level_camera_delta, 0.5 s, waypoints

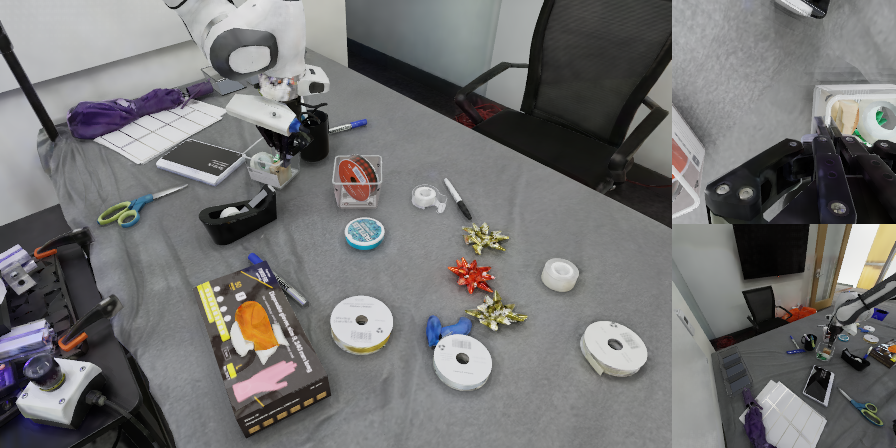R -143 542 810, -11 99 6, -86 -13 49, 3. Camera 615, -4 67 74, 100 6 0

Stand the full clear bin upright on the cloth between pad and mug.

R499500499499500500527
